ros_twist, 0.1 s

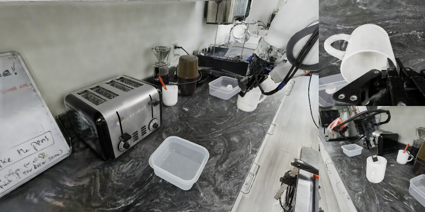R 444 -154 134, 28 -15 -95, 45 89 -1, 7. Camera 321 519 447, 55 -66 -52, -78 -63 -3

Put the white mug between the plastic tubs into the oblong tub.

twist: {linear: {x: 0.097, y: -0.107, z: 0.023}, angular: {x: 0.02, y: 0.01, z: 0.06}}
gripper: {position: 0.000}
